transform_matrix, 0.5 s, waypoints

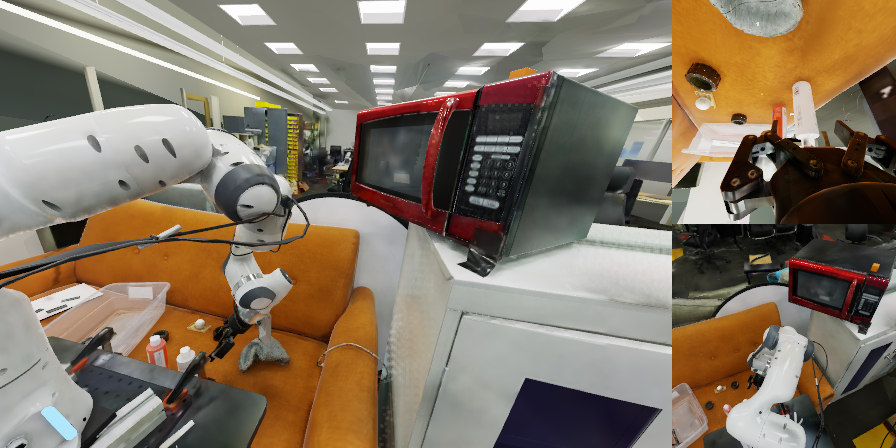R 380 19 145, -35 61 -71, -90 -44 6, 86. Camera -120 -463 817, 92 18 -34, 22 -97 7
matrix: 0.279 -0.896 -0.346 0.380 -0.656 -0.441 0.613 0.019 -0.701 0.056 -0.711 0.145; gripper: 0.086

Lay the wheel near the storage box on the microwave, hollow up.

matrix: 0.298 -0.920 -0.252 0.489 -0.753 -0.390 0.530 0.157 -0.586 0.032 -0.810 0.151
